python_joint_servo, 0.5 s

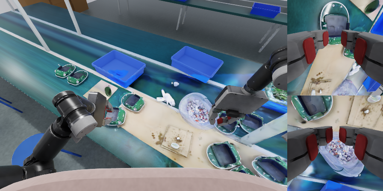R joints -48 63 -136 113 54 -117 73, 369 -398 191, 0 1 -100, 26 97 1, 20. L joints -102 -110 149 -108 20 115 -133, 445 194 143, 38 -5 -92, 91 -13 39, 38. Torso joints 130. Base. Camera 77 1 808, 61 -2 -79, -1 -100 1
right.servo_j([-0.833, 1.099, -2.373, 1.969, 0.948, -2.051, 1.282])
right.gripper.move(0.020)
left.servo_j([-1.775, -1.915, 2.594, -1.886, 0.352, 2.009, -2.327])
left.gripper.move(0.038)
torso.move(0.130)
base.move(0.000, 0.000, 0.000)

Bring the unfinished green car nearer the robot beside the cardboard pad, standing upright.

left.servo_j([-1.727, -1.804, 2.613, -1.822, 0.294, 1.849, -2.388])
left.gripper.move(0.039)
